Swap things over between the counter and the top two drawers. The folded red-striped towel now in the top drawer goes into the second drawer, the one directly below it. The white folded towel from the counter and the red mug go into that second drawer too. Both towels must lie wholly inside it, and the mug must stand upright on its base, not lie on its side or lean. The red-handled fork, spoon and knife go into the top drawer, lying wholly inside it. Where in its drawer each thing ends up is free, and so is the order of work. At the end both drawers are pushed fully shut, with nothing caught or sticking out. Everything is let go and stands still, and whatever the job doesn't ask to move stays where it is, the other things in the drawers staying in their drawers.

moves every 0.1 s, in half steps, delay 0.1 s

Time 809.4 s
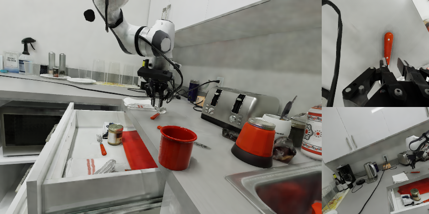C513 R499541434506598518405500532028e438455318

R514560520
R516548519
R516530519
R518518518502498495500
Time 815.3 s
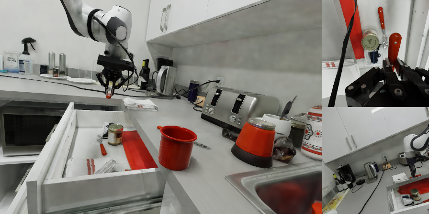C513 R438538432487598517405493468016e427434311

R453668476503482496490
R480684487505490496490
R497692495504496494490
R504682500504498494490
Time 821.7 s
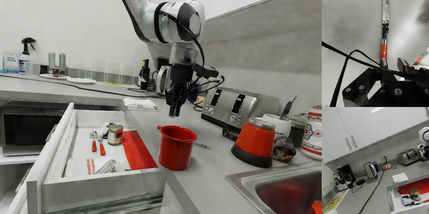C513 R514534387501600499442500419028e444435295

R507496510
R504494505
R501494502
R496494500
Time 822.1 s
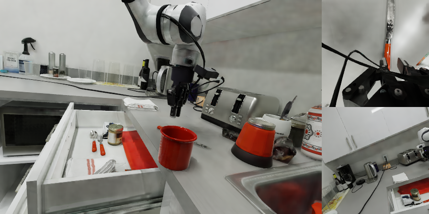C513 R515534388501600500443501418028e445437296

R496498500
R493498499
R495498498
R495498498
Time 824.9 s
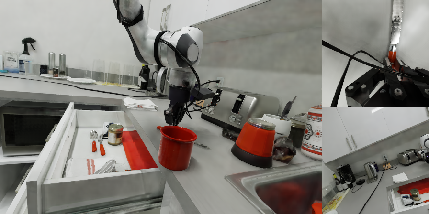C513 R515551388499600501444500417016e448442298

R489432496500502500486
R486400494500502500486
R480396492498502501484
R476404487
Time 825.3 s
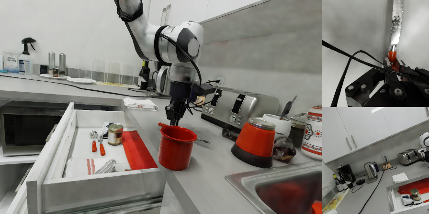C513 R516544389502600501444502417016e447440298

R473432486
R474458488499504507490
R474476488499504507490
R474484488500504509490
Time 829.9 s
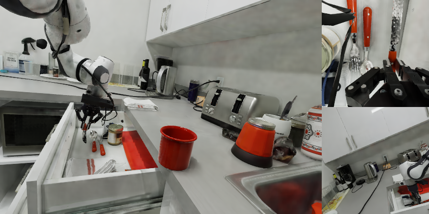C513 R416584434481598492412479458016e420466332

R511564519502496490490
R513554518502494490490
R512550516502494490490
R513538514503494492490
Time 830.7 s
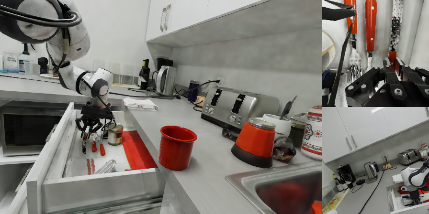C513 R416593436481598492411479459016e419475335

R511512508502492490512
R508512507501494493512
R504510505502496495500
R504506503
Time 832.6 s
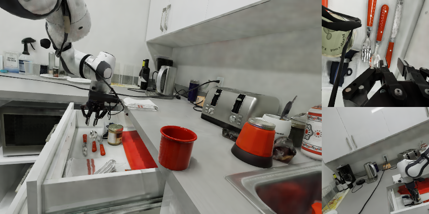C513 R423574436486599493421485440028e421463331

R522480389492428506500
R520484390492426506500
R518484391492424506500
R518482396489424505500
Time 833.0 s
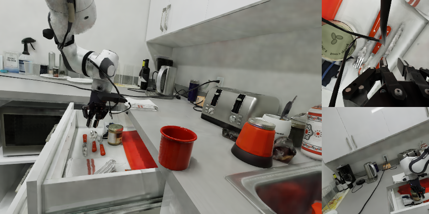C513 R428574425487598487448482416028e426456327

R517482398487424506500
R516488405482424504500
R516492414477426502500
R514498424470428501506
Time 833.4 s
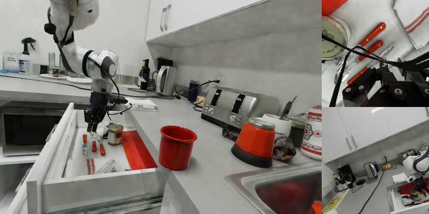C513 R433574413493597477483476404028e428453324

R512504434467430501506
R510510448462434501509
R512518461462436499500
R513522471463442498505
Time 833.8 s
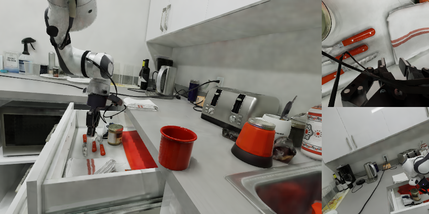C513 R435575404504592461516461409037e426455326

R514524478465448497500
R511518486474462497500
R509510491479474499500
R508502494487486500500
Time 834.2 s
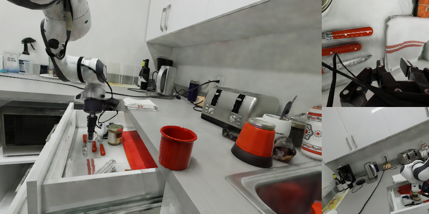C513 R437579401516586451534449421039e422461330

R507494496491492500500
R505492497494496501500
R503492496494498501500
R500492496
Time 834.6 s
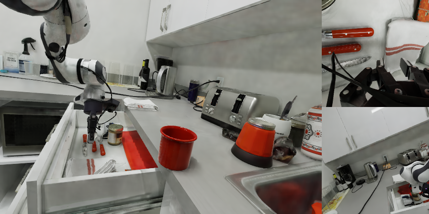C513 R438579401517585450537447423039e421463331

R498496496
R496500497
hold
hold
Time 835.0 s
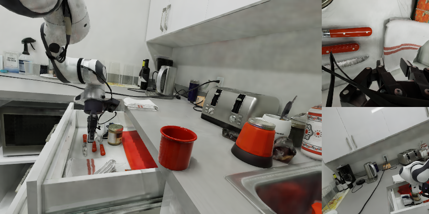C513 R438578401518584448537446425039e421464332

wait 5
R505508491
R510520484
R520540468
R527558456
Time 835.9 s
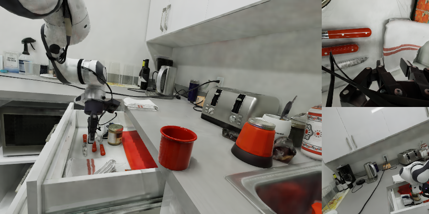C513 R439580399518583447536445425039e421464332

R526562458
R523556464
R514546478
R506538486506498499500
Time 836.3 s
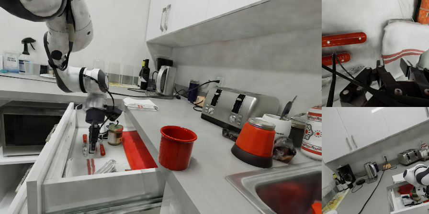C513 R443588393517583446536444425039e423466331

R503534492506498499500
R501536493506498499500
R502532495
R502530495
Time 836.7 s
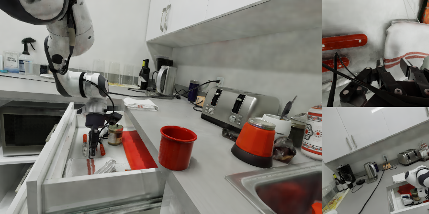C513 R443592392517583447537444426039e424467331

R503522496
R501516497
R502512499
R500510500
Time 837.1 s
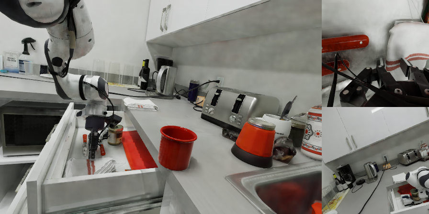C513 R443593392517583447537444426039e424468331

R500510500
R500510500
R500510500505500497460
R499510498505500497460
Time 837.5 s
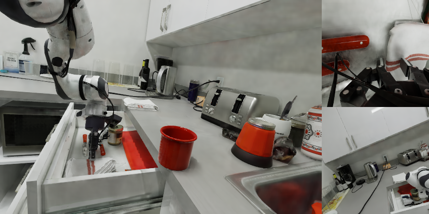C513 R443593392518583447537445426036e424468331

R499510498504502498464
R496508497503502501474
R496508493503502501481
R496506493501502502481
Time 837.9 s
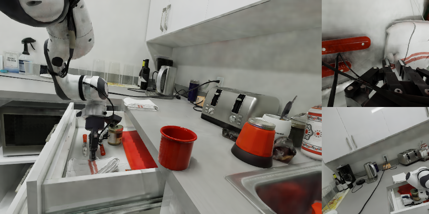C513 R444594393518584448537446425019e425468331

R499490489501502502481
R500476487
R504440476505504502490
R507404468510506502490
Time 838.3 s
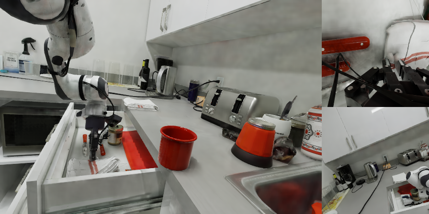C513 R444593392518585450537447424018e426464329

R511374459524512504490
R512356452535516507484
R509358446537520508485
R505368437537520508485
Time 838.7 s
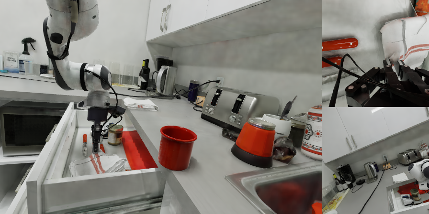C513 R447579391512592463534461414014e430449320

R497396444528516507485
R490422452521512506490
R484448468511510504490
R482466482505506502490
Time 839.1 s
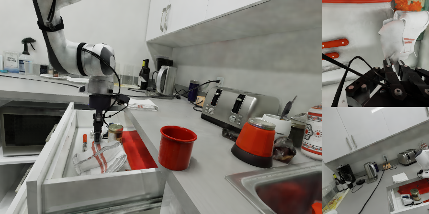C513 R449568384508596475529474408014e431434308

R483474493
R487478500
R490478503
R493478504
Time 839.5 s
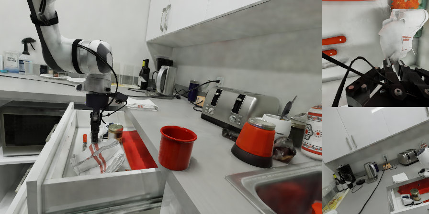C513 R448568383508597476529474408014e430431306

R495480503
R496484502
R496490497
R498496496
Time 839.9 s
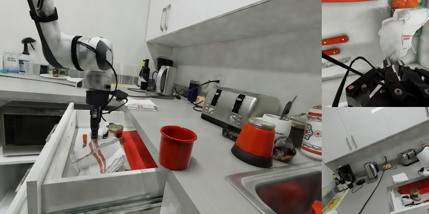C513 R447565384507597477527476407014e430430305

R499500494
R500502496
hold
hold
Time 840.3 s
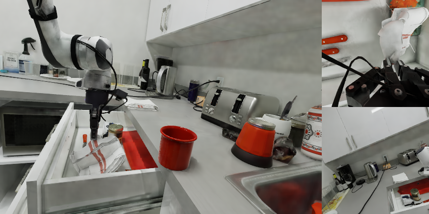C513 R447565383507597476527475407014e429430305

hold
hold
hold
hold
hold
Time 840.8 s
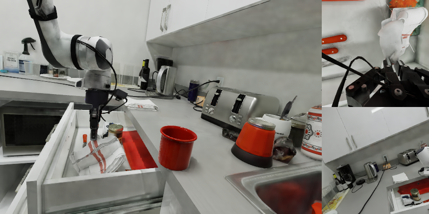C513 R447565383507597476527475407014e429430305

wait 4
R500486509500502500490
R496472515500504500490
R488428530501510497490
R483390544500516496490
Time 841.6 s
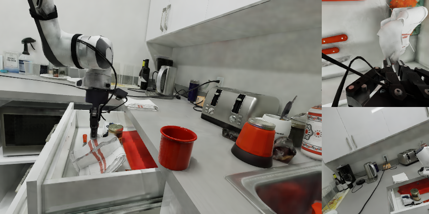C513 R446563384506597475526474407013e428429305

R476350556501520493490
R473326562501524488490
R469316564503528488490
R467318565503532488490
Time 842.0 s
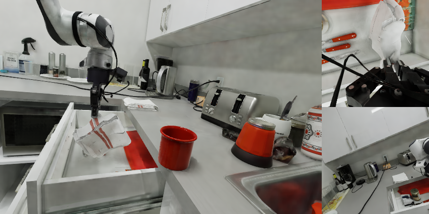C513 R442540393507597475518474405013e422425304

R448338561506542486490
R430358561509550482490
R401400553513560480490
R382434544515568480490
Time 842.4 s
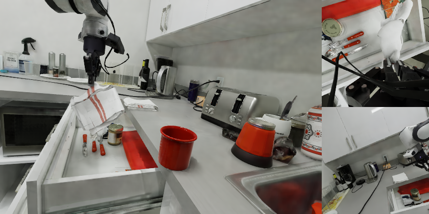C513 R431517403509597477497478403013e415421303

R369468533516572479490
R365490524518574478490
R367502518520574477490
R369510515522574476490
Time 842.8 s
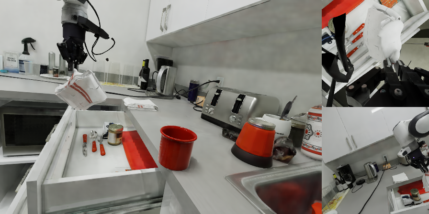C513 R408513408511598481463486408013e407419305

R378524510527572473490
R388534508531570472490
R411556501537564466490
R433574495542560462490
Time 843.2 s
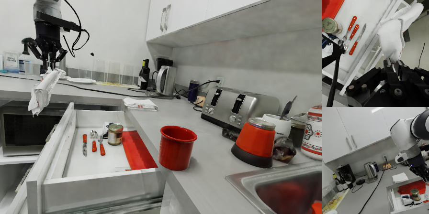C513 R386517410515598487434500425013e400419305

R463596487546550458490
R482610477548542457490
R506622471548532457490
R516626465549524458490
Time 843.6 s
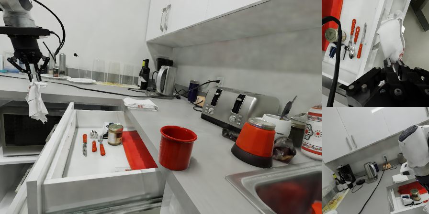C513 R379532408534594500422528444013e394419306

R523628464548518461490
R522630467547516464490
R518630469544514467490
R515632472543512470490
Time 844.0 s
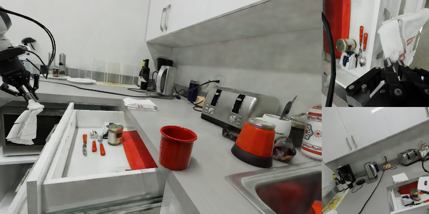C513 R383551402554583515427555459013e390421310

R521622479537508475490
R527614482531506481490
R546594484522504487490
R559578489515502490490
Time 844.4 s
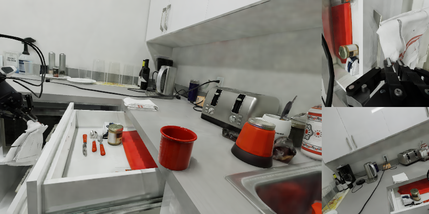C513 R386568397564573523433568471013e386428317

R556558492511502495490
R546544493508500498490
R523530498507498501490
R508520498506496504490
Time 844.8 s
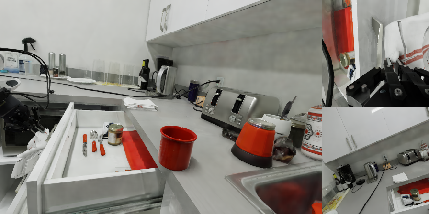C513 R395574396568570523436572473012e386431320

R497516499507496505490
R496514500505496506490
R495514498505496506490
R496514497505496506490
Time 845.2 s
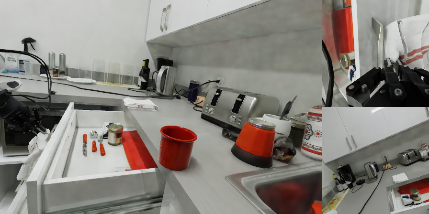C513 R395574396568570525436572474012e386432320

R498512496504498505490
R501508497
R502504499
hold
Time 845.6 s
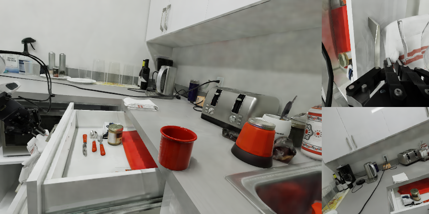C513 R395576396566570526434571474012e387432321

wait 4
R504500503
R509500505
R518500509
R526500512
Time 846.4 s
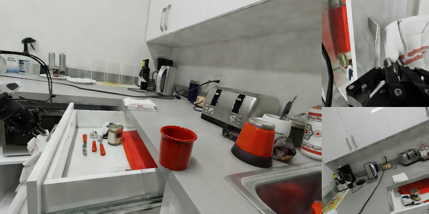C513 R395576396566570526434571475012e387432321

R537500517
R546500522
R567498532
R589496541
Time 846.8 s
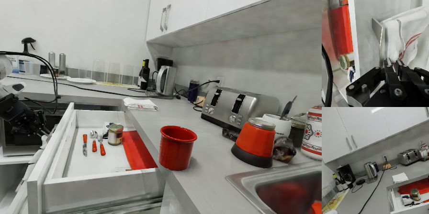C513 R399576397565571527433570475012e390432321

R625494555
R655494567
R675494575497500495490
R683494580496500493490
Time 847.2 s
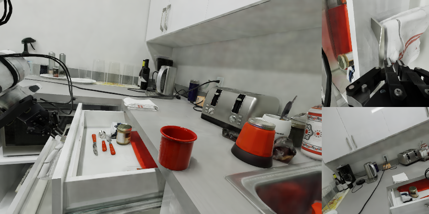C513 R414576403564572527432569475012e395433322

R683494580496500493490
R678496578496498493490
R671496577498498492490
R665498578499498494490
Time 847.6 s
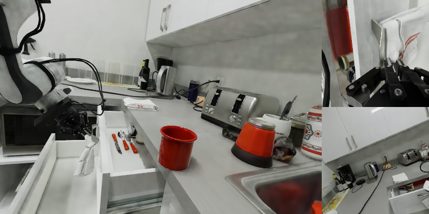C513 R438576412564572526432569476012e404437324

R655500576497498495490
R647500573497496495490
R623500565497496495490
R603500556497498495490
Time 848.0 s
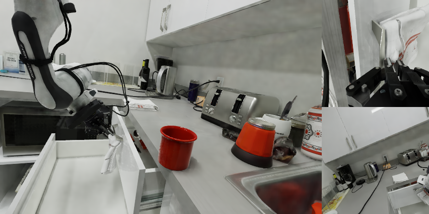C513 R459576419565571527433570475012e412443325

R576500547
R558502541
R541502533
R530500530
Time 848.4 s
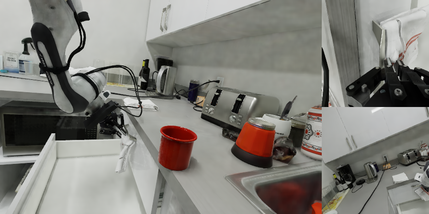C513 R468576423566570527434571475012e416447327

R527500527
R528498526
R530496525
R532496524
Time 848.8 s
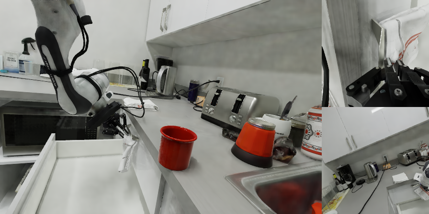C513 R470577425566570527434571475012e417449327

R529496524
R527496523
R521496521
R518496518
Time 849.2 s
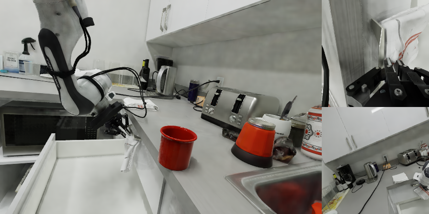C513 R472577425566570527434571475012e418450327

R515496517
R512496516
R512494516
R511494513
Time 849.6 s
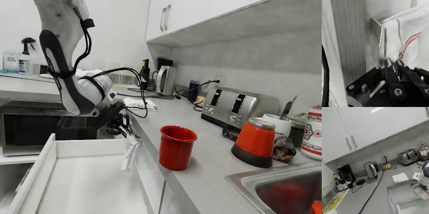C513 R473577426565571526434570474012e418451328

R510494511
R511492508
R512490505
R511490504
